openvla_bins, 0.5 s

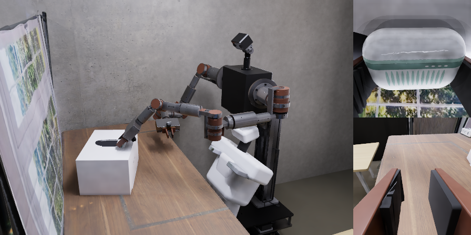R -39 108 1903, 19 58 -79, -98 6 -18, 20. L -296 127 1653, -68 69 24, 1 34 -94, 62. Camera 915, 0 -94 -34

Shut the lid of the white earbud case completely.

128 128 128 128 128 128 72 125 129 129 128 128 128 208
